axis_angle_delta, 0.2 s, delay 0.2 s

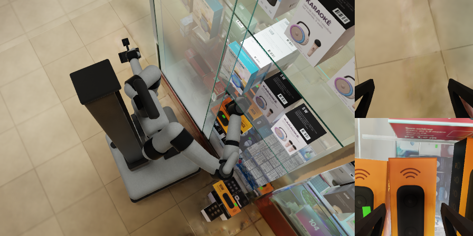R 474 -66 68, -5 31 -95, 99 16 -1, 67. L 124 629 -199, 6 57 -82, 99 -10 0, 89. Base. Camera -46 -480 1554, 14 31 -94, 90 -43 0

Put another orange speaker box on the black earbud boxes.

right position: 0.2 -0.1 -0.3; rotation: -0.81 -0.34 -0.48 0.5; gripper: 6.8
left position: 0.0 0.0 0.0
base: 0.0 0.0 0.0
